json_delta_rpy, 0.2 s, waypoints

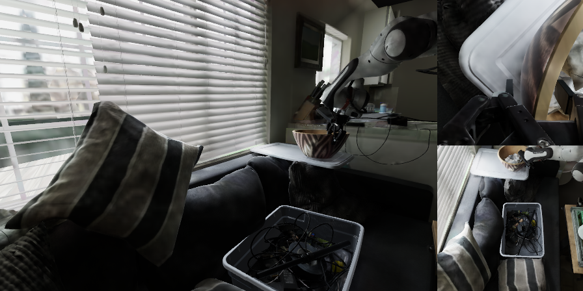R 537 -568 159, 30 -22 -93, 68 -63 37, 50. Camera 211 690 392, 66 -72 -21, -74 -67 -3

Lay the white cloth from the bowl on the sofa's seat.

{"arm": {"position": {"x": -6.8, "y": 5.6, "z": 17.9}, "rotation": {"roll": -0.2, "pitch": 0.4, "yaw": 0.6}, "grip": 0.57}}
